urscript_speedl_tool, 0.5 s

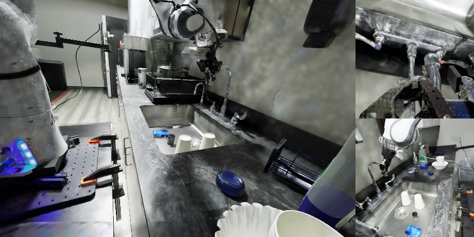R 176 72 745, 37 87 32, -65 -1 76, 32. Camera 299, 4 39 92, 99 -11 0

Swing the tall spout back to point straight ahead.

speedl(in_tool([0.001, 0.000, 0.000, 0.00, 0.00, 0.00]), a=5)
rq_move(161)
